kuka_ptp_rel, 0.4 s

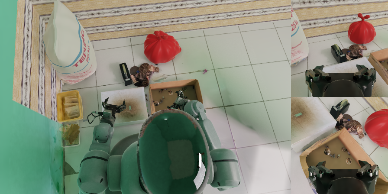R joints -68 70 15 110 -44 -41 -55, 419 -133 204, 46 26 -85, 81 -50 29, 97. L joints 90 -76 -29 -115 -9 31 3, 412 212 246, 79 -13 -60, -17 -99 -1, 97. Camera 12 58 1509, 31 -2 -95, -2 -100 2

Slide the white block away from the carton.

R: PTP_REL {A1 9.56, A2 3.04, A3 -9.37, A4 -5.36, A5 -12.17, A6 3.09, A7 -12.70}
